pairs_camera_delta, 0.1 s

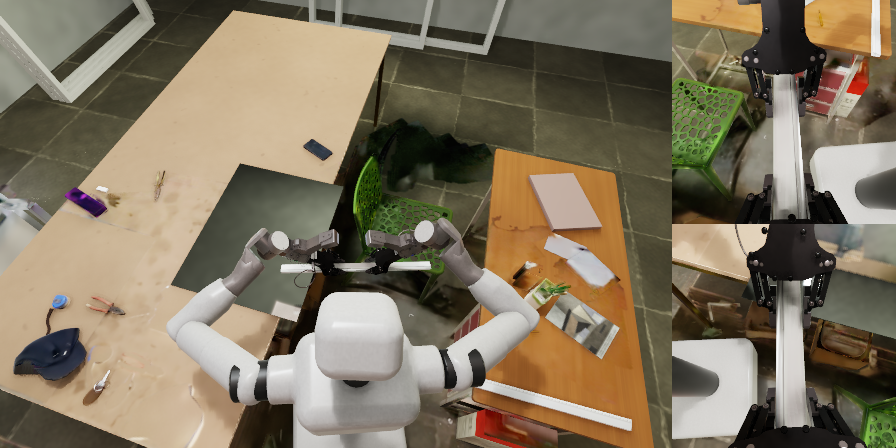R 111 139 1189, -64 43 64, -2 -84 54, 31. L 17 141 1190, 77 33 54, 2 84 -54, 31. Camera 1288, -1 -54 -84

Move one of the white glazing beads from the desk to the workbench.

R: position x=+0 y=+1 z=+0 rotation rx=+0.1 ry=-0.2 rz=-0.3 grip=+22 | L: position x=+0 y=-1 z=+0 grip=-31
